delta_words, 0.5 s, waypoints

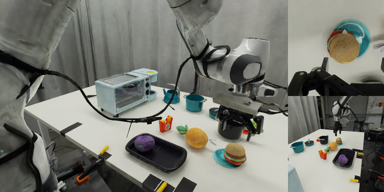R 337 378 532, 0 100 0, -63 0 78, 88. Camera 494, -1 37 93, 100 2 0

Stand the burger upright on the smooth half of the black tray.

R right 7 down 65 near 9 tipaway 0
